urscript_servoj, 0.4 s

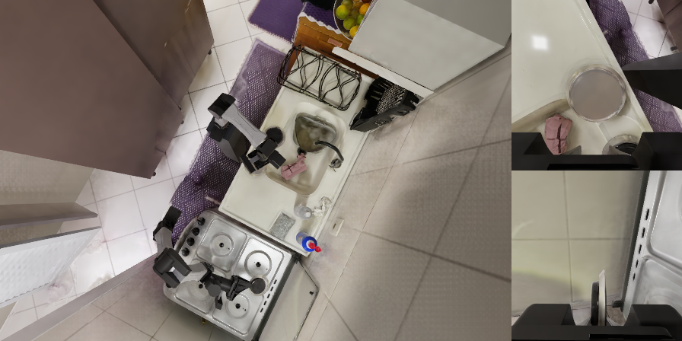R joints -15 121 50 57 -19 84, 514 -352 145, 97 6 -23, -22 -4 -97, 18. L joints -14 97 82 -78 12 105, 296 241 198, -9 -19 -98, -88 48 -1, 37. Camera 345 42 1466, -5 9 -99, 89 46 0
servoj([-0.2705, 2.1187, 0.8770, 0.9976, -0.3255, 1.4720]) # right
rq_move(192) # right
servoj([-0.2484, 1.6888, 1.4299, -1.3557, 0.2063, 1.8276]) # left
rq_move(126) # left

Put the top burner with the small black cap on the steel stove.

servoj([-0.5195, 2.3029, 0.9320, 1.1072, -0.3800, 1.4599]) # right
rq_move(235) # right
rq_move(125) # left
